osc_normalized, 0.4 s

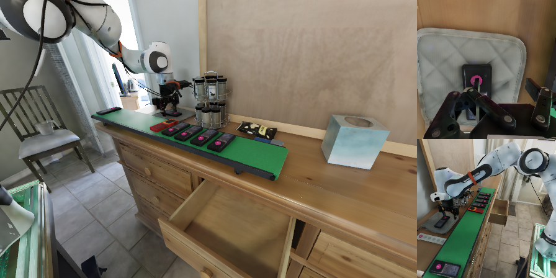R 684 191 36, 0 1 -100, -97 -24 0, 80. Camera 250 -611 335, 59 66 -47, 73 -68 -4

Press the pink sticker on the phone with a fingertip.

[-0.004, -0.005, -0.049, 0.000, 0.000, 0.000, -0.82]
